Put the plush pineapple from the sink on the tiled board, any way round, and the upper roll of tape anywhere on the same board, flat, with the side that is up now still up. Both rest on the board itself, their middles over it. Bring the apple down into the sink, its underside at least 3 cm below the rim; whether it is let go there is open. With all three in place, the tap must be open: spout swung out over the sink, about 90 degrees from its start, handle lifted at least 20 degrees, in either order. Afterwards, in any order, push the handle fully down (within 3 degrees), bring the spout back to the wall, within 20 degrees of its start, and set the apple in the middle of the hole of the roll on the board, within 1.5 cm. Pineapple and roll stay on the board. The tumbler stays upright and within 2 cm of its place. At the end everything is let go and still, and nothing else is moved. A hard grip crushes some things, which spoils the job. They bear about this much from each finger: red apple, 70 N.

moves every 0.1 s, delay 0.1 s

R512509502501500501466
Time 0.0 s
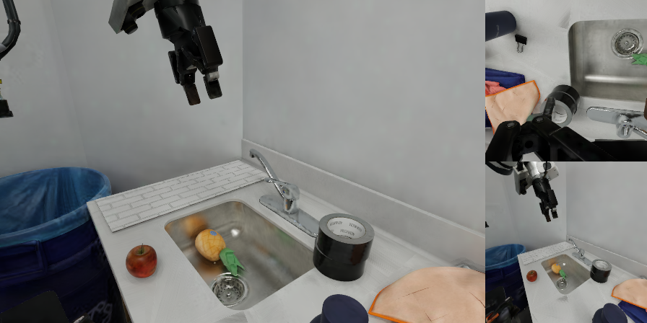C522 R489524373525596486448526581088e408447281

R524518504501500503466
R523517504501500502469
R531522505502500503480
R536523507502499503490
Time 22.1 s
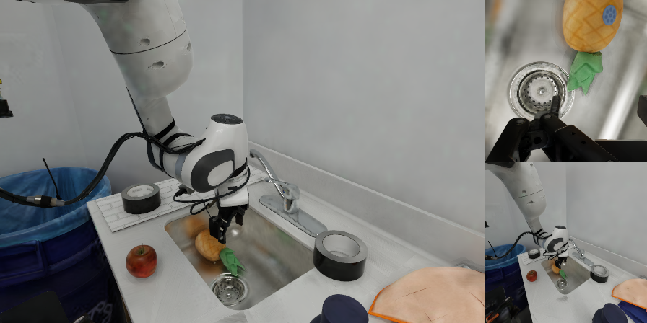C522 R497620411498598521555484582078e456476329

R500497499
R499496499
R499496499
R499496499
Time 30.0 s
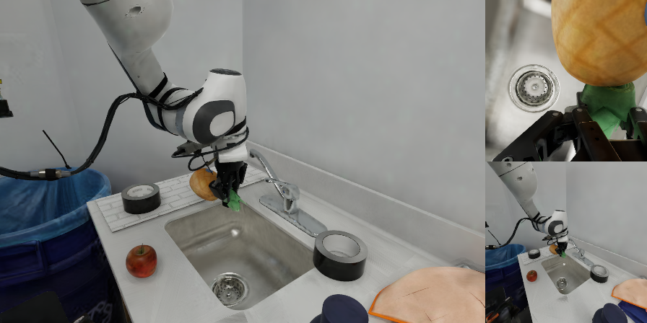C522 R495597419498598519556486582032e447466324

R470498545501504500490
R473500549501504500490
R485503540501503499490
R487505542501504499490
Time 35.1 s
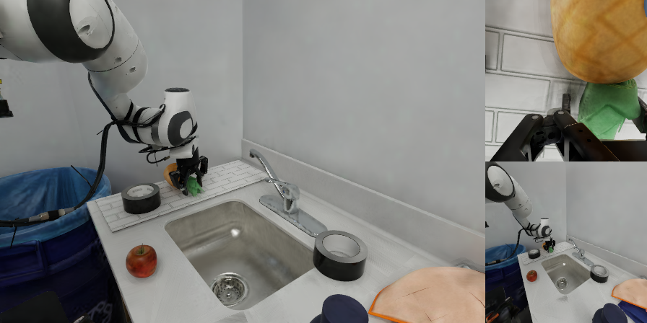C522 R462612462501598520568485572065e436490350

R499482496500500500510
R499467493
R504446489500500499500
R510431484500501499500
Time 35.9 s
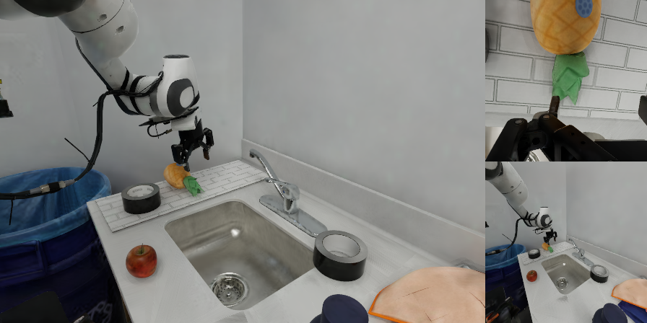C522 R470587462505597525568478570080e435477342

R558451489503502495500
R559454491504502495500
R554462494503502495500
R550469497503501496500
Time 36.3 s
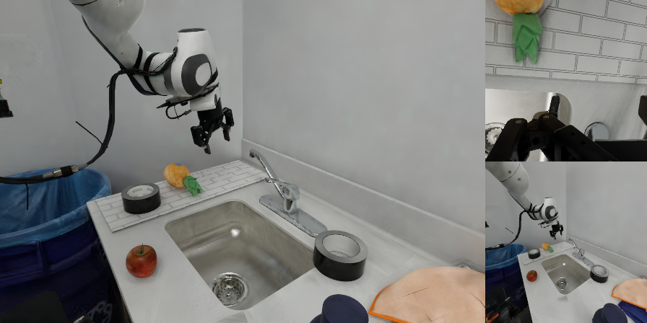C522 R488571459512594531569470566080e438472336

R546475500503501496500
R533484503502500497500
R535495505502501497500
R539503508503501497500
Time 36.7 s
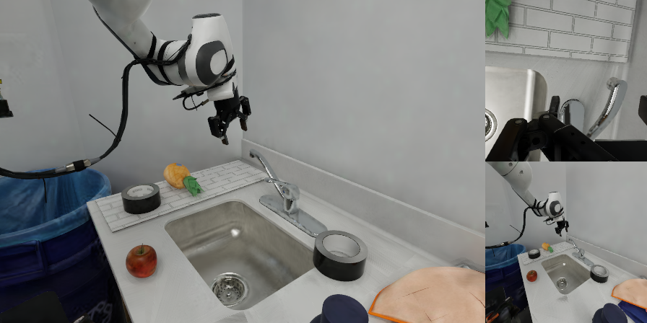C522 R501564457516593534568465564080e441470333

R542508509503501497500
R540522515503500497500
R535534521503500498500
R526541526
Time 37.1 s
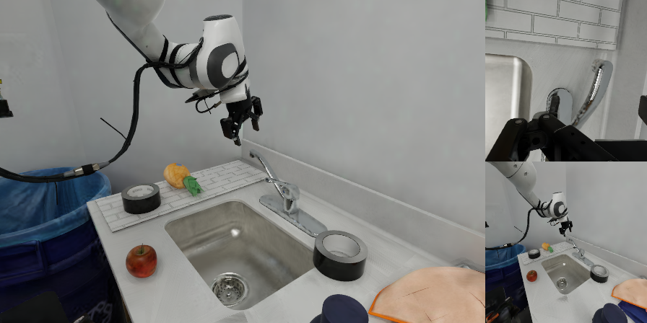C522 R510565456519592535568462563080e444473334

R519542528
R515537527
R512524523
R510518521
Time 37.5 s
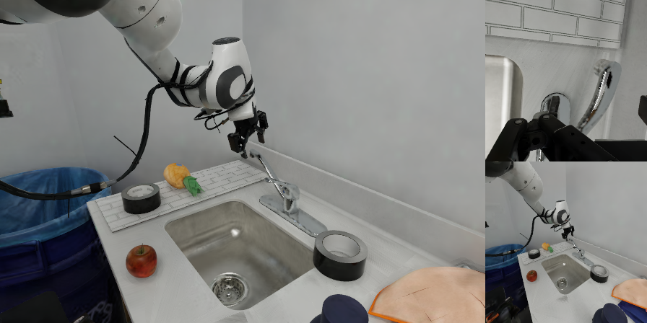C522 R514577460519591536568461563080e447480339

R509515519
R509514518
R508514517
R508514516
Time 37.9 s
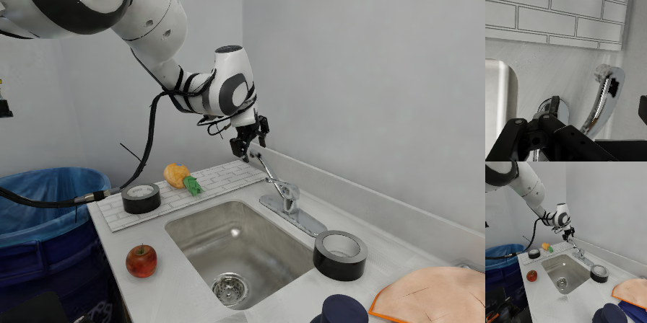C522 R515581462520591536567461563080e448484341

R507514515
R507514515
R507514515
R506511514
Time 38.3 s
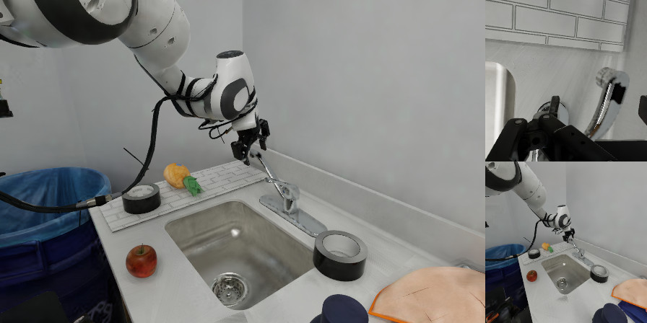C522 R516583463520591536567461563080e449486343

R506508513
R505506512
R505504511
R505504510
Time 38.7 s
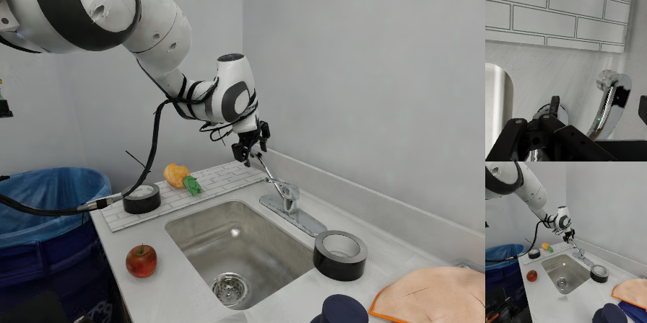C522 R516585464520591536567461563080e449488344

R504504510
R504504509
R503503507
R502501504
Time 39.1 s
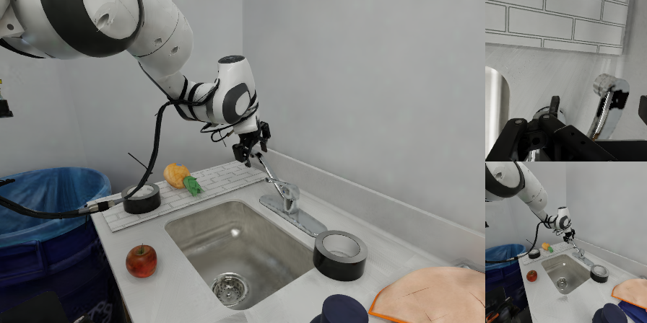C522 R517586466520591537567460562080e450490345

R502499502
R501498499
R499498498
R498499497
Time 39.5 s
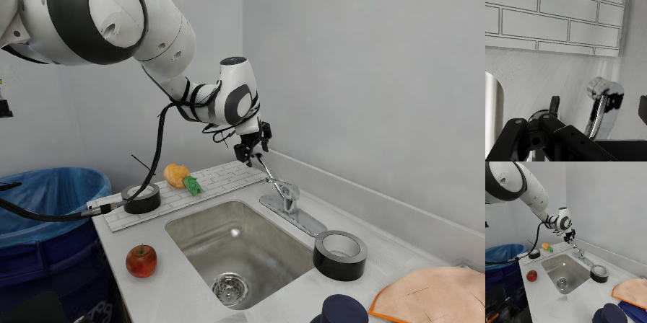C522 R518586467520590538567459562080e451491345

R497500497
R498500497
R498499497
R499499497
R499499498
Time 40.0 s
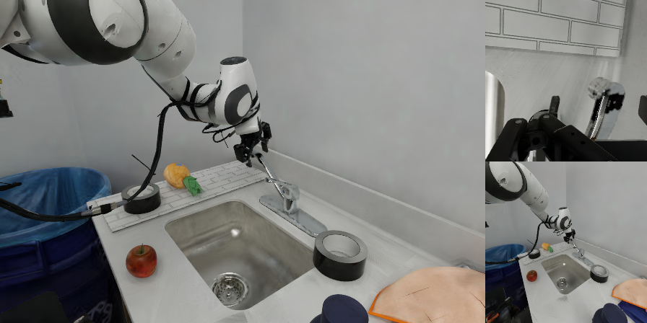C522 R518586467519591538567460562080e451491345

R499498498
R493498493498496498475
R486498487496491496475
R477498478494485493479
R471498471492481490489
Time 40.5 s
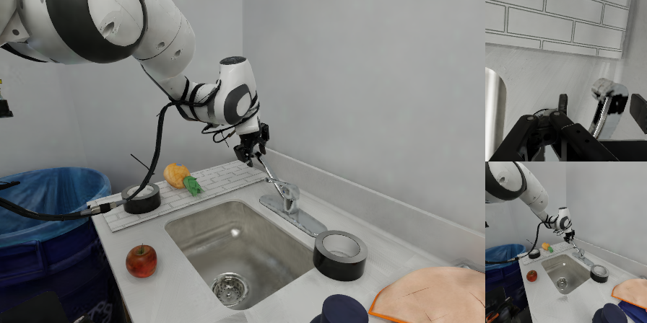C522 R516586466519591537564460566061e450490345

R468497464491479488500
R466497459491477488500
R467498454491477488500
R469498451491476489500
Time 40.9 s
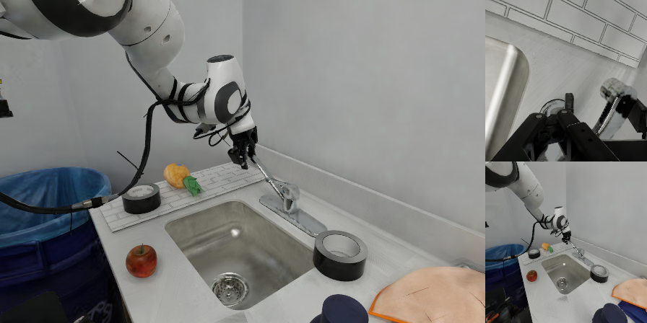C522 R509586459520592533544461581055e447483341

R472499448490476489500
R475499446490476489500
R479500444490476489500
R483500443491476490500
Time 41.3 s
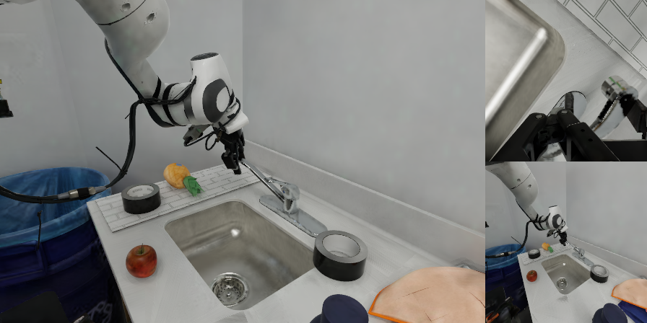C522 R503585448522593529520467592055e444474335

R488501442491475491500
R492501441490475491500
R496501441490475491500
R498500443491475491500
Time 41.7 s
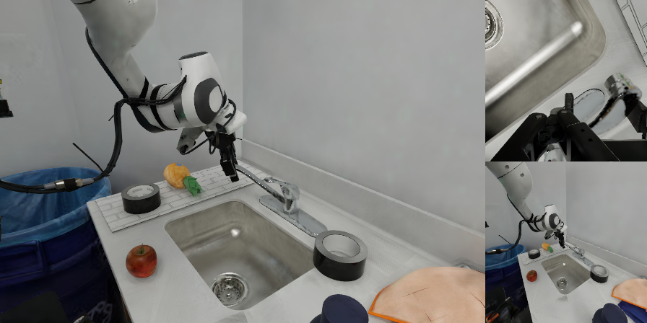C522 R500586434523594525494476597055e442467328

R501499444491475492500
R504499446491475492500
R509498447491475493500
R512498449492475493500
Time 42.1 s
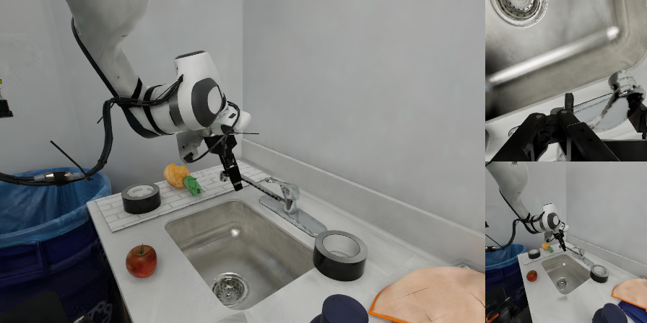C522 R501586420524595520469488594055e441462321

R516498451493477494500
R519498453494479494500
R522497460496483494500
R523496466498487494500
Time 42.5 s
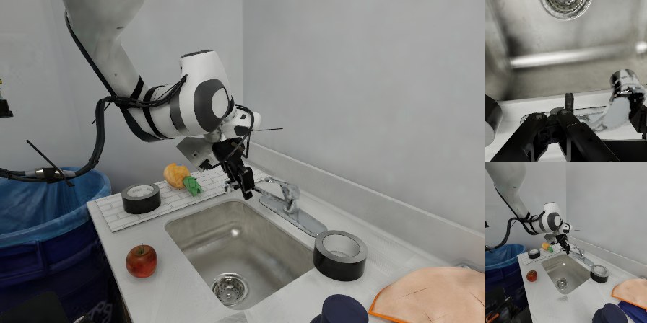C522 R506586407524596517449497586055e442459315

R518493490501492493500
R512491511503495493500
R513490525504497493500
R518491532505499494500
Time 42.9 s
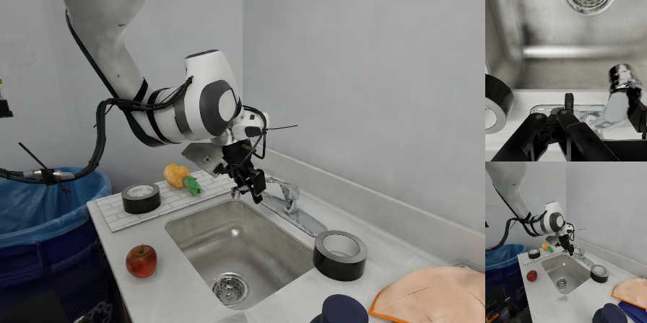C522 R511585403527595518442501581055e443458312

R524494533504500495500
R528499531503500497500
R528504527502500497500
R522506520
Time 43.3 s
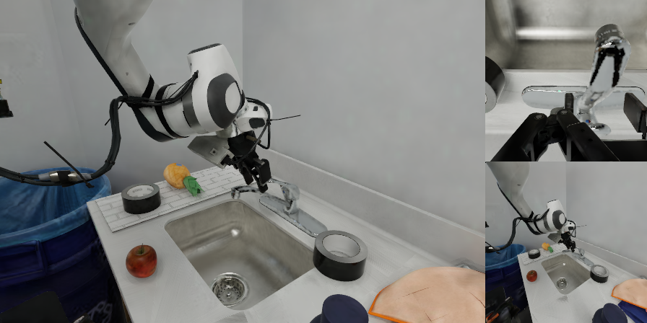C522 R515582410530593521441501581055e444459314

R520506516
R518504513
R517502512
R517502512
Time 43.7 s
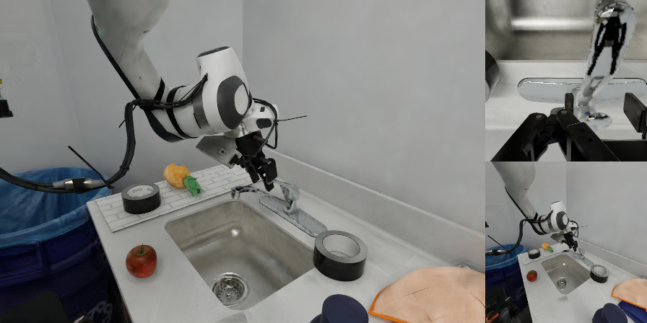C522 R519583413530593521441500581055e447462317

R516502511
R516503511
R515503511
R513503510
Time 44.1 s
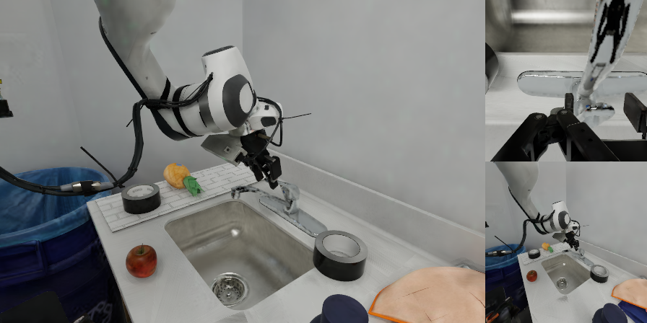C522 R522582415531593521441501581055e448463318

R510503508
R507504507
R506504506
R505503506
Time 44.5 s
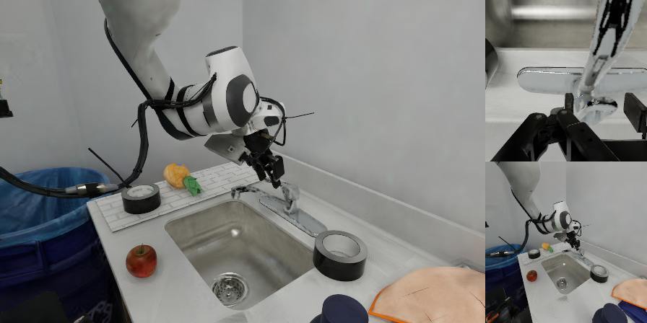C522 R523583416531593521441501581055e449464319

R505503505
R504502505
R503502503
R502501502
